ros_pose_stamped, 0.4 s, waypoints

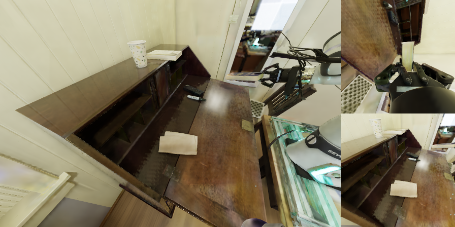R 219 -405 138, 90 -32 -30, 24 -20 95, 31. Camera 413 412 454, 35 -64 -69, -90 -44 -5
pose: {position: {x: 0.2186, y: -0.4053, z: 0.1383}, orientation: {x: 0.683, y: 0.427, z: 0.366, w: 0.465}}
gripper: {position: 0.0314}

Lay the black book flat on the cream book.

pose: {position: {x: 0.3521, y: -0.3401, z: 0.2478}, orientation: {x: 0.576, y: 0.499, z: 0.453, w: 0.463}}
gripper: {position: 0.0000}
